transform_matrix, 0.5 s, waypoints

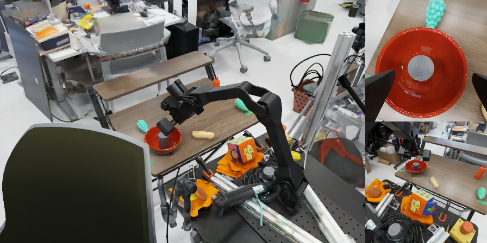R 494 179 121, 53 20 -82, 34 -94 -1, 86. Camera -347 640 935, 65 -40 -64, -52 -85 0
matrix: 0.774 0.342 0.533 0.494 0.279 -0.940 0.199 0.179 0.569 -0.005 -0.822 0.121; gripper: 0.086

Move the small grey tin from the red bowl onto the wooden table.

matrix: 0.775 0.367 0.514 0.498 0.305 -0.930 0.204 0.196 0.553 -0.002 -0.833 0.092
